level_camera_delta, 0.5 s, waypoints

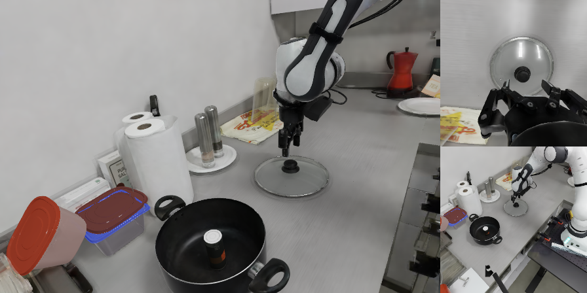R 179 431 753, -1 100 0, -59 0 -80, 85. Camera 529, -6 45 89, 99 13 0

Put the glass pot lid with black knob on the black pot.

R496537505499500500484
